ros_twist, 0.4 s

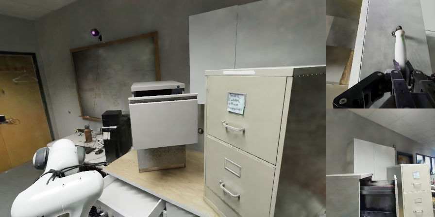R 286 282 -88, 68 -72 -12, -19 -2 -98, 13. Camera -197 -536 781, 82 52 -23, 53 -85 -5

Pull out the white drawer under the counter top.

twist: {linear: {x: -0.076, y: 0.002, z: 0.002}, angular: {x: -0.01, y: 0.00, z: -0.01}}
gripper: {position: 0.000}
